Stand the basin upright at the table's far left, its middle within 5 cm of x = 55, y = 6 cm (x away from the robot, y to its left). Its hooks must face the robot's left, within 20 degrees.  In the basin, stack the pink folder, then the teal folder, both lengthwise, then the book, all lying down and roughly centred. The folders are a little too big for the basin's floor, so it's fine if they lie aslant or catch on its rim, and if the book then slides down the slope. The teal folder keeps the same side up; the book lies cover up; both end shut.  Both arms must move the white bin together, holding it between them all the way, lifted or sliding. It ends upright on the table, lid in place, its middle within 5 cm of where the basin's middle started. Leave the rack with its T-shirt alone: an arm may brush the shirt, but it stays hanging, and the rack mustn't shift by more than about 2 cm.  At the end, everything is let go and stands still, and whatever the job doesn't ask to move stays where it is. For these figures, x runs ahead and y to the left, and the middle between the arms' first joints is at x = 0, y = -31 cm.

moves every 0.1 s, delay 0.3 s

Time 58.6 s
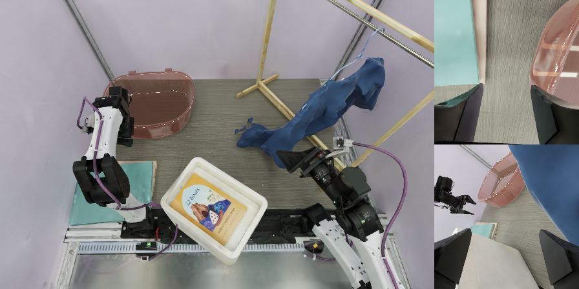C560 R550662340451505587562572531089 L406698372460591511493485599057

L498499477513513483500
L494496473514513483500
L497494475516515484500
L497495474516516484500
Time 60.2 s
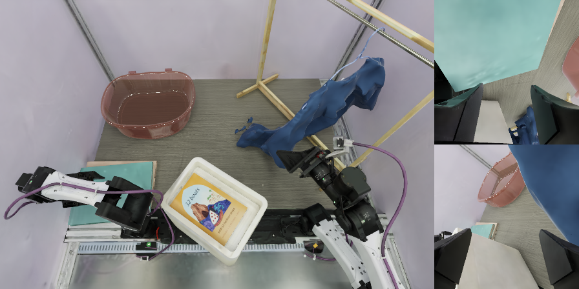C560 R550662340451505587562572531089 L391700324499592539493461592057

L511505485520508502500
L510510485523508503500
L508514482525505502500
L499519482527504505500
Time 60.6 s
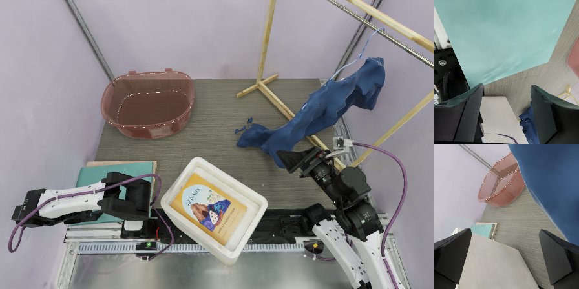C560 R550662340451505587562572531089 L394703313502589546492454588057

L492521488527506508500
L486522491526505510500
L486515497520503511500
L483514501516501513500
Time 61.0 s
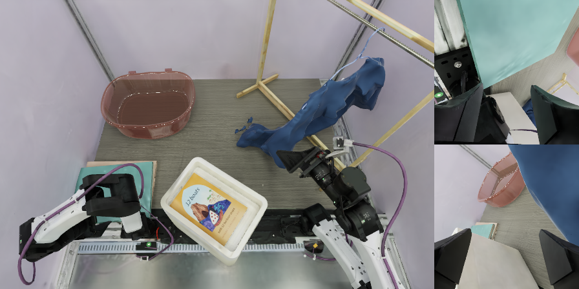C560 R550662340451505587562572531089 L397710303505580560491441580057

L483512504514499512500
L483513505514498510500
L483512504513496508500
L484509505512496507500
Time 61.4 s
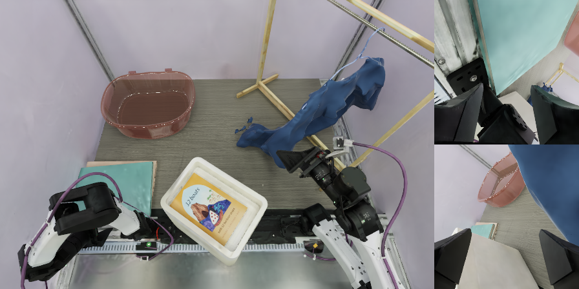C560 R550662340451505587562572531089 L396716299507571570495430571057

L485505506511496507500
L487502507510496506500
L488501509508495506500
L489501511508495505500
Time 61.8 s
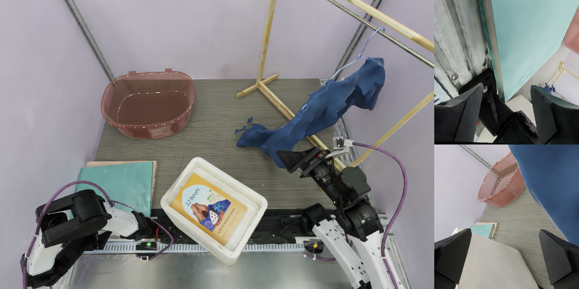C560 R550662340451505587562572531089 L394722297505566575499425566057

L489502512508495505500
L490502513508495504500
L490500512508495504500
L491497511507495503500
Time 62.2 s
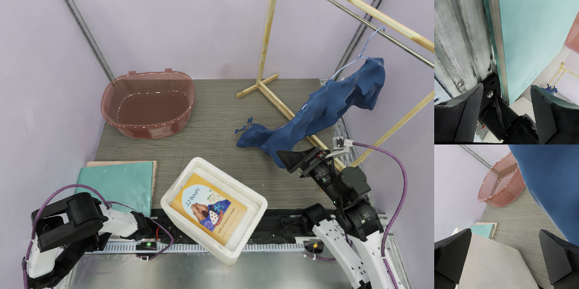C560 R550662340451505587562572531089 L393724297504565576501424565057

L491495511508495503500
L492495511508495503500
L492494511508495502500
L492494511508495502500
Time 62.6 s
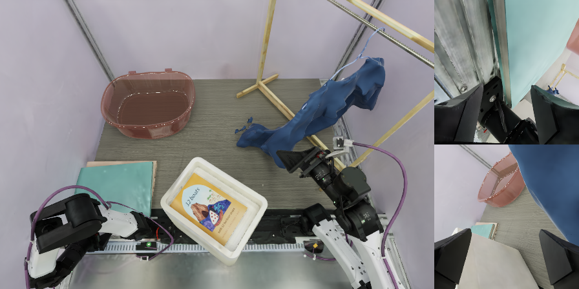C560 R550662340451505587562572531089 L392726297503565576501424565057

L492494510507496502500
L494495508506496502500
L495496507504497502500
L497497505503498501500
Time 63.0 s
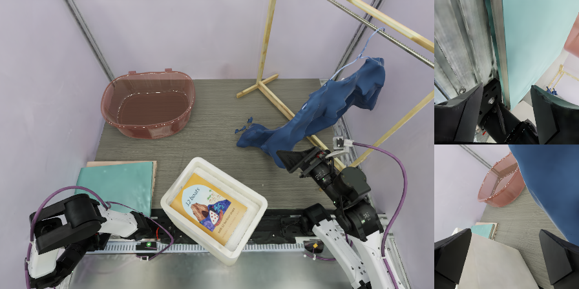C560 R550662340451505587562572531089 L392726298502563578501422563057

L498498502
hold
hold
hold
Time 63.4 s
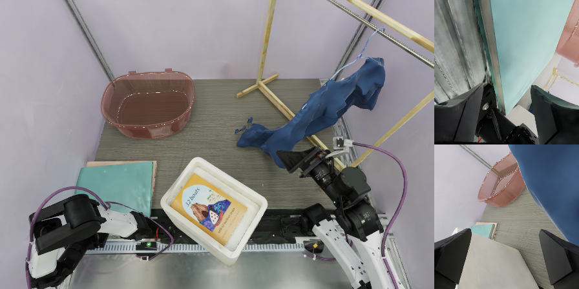C560 R550662340451505587562572531089 L391725300498560580500420560057

hold
L501504501
L500508503
L500509506
L499510508
L498508509
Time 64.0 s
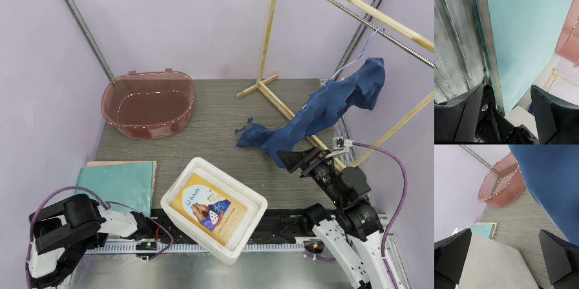C560 R550662340451505587562572531089 L390725300498559581500419559057

L497506510
L497504511
L497502512
L496501513498498502500
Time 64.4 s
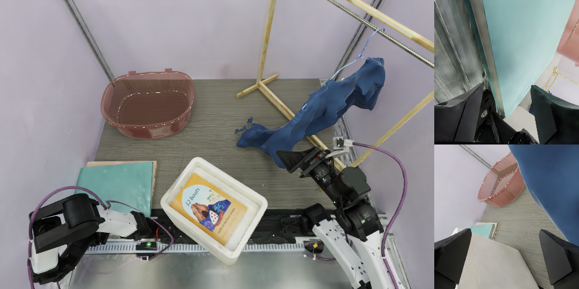C560 R550662340451505587562572531089 L391727303500559581501419559057

L495499514498498502500
L495499516499497502500
L495499517500496502500
L495500516501496502500
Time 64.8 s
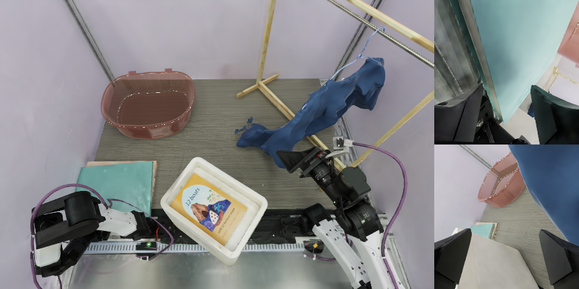C560 R550662340451505587562572531089 L391728306502559581500419559057

L494501514501496502500
L493503511501496502500
L493505509501496503500
L493505507500497503500
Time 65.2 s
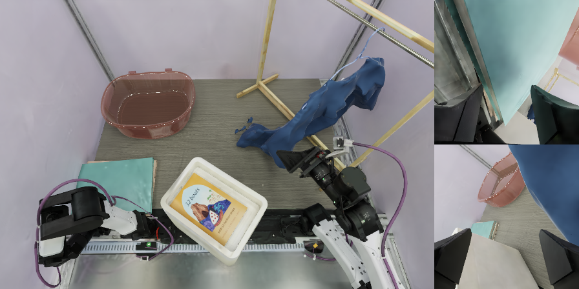C560 R550662340451505587562572531089 L392729311502561580501420561057

L493506506500497503500
L493506506500498504500
L494506506500498504500
L494506507500498504500
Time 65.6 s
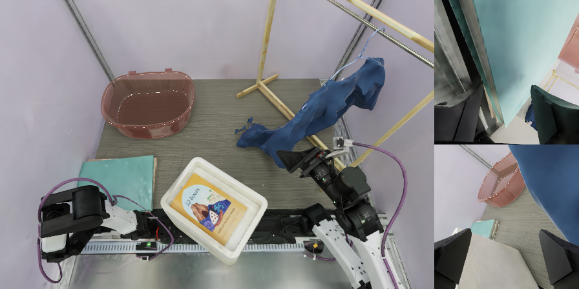C560 R550662340451505587562572531089 L391730314502560580499420560057

L494505507500498503500
L494503505500498503500
L494501503501498503500
L494501503501498504500
